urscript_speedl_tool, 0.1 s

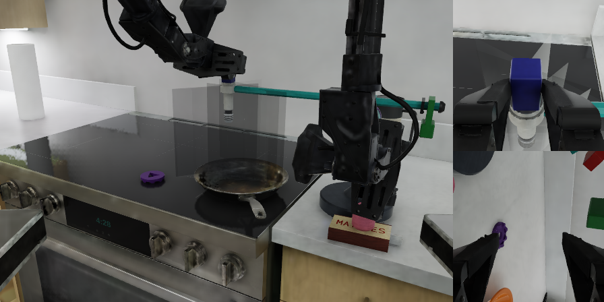R 281 251 622, 55 33 77, 20 -95 26, 53. L 2 124 875, 42 27 87, 90 0 -44, 24. Camera 397, 0 33 94, 100 0 0

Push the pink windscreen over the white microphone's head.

speedl(in_tool([0.090, -0.090, -0.054, -0.22, -0.23, -2.11]), a=5) # right
rq_move(59) # right
speedl(in_tool([0.000, 0.000, 0.000, 0.00, 0.00, 0.00]), a=5) # left
rq_move(218) # left
